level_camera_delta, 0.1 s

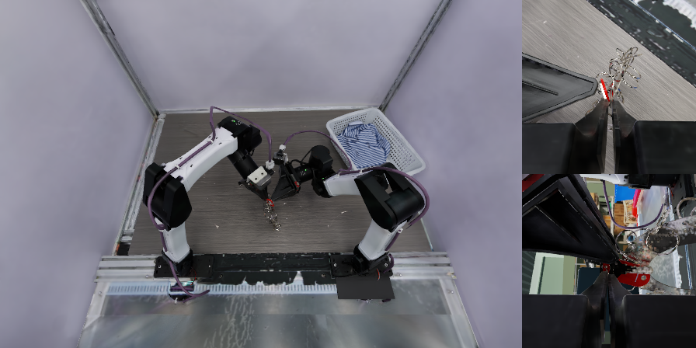R 25 670 300, -92 -1 -39, -3 100 4, 2. L -5 662 294, 57 55 -61, -75 4 -66, 6. Camera 856, -2 87 49, 100 3 0

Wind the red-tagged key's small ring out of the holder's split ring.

R494502496494495496498 L498505495503500501494
